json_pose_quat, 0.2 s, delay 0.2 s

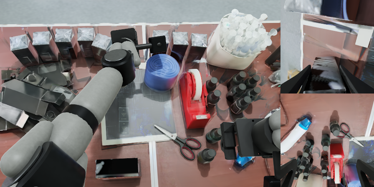R 312 -180 222, 1 0 -100, -1 100 0, 89. L 634 55 72, 55 -11 -82, -83 -13 -54, 43. Camera 228 63 745, 36 -5 -93, -3 -100 4
{"right": {"position": [0.312, -0.180, 0.222], "rotation": [0.005, -0.004, 1.000, 0.000], "gripper": 0.089}, "left": {"position": [0.634, 0.055, 0.072], "rotation": [0.151, -0.707, 0.642, -0.255], "gripper": 0.043}}

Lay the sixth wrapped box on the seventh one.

{"left": {"position": [0.628, 0.066, 0.090], "rotation": [0.166, -0.709, 0.638, -0.251], "gripper": 0.000}}
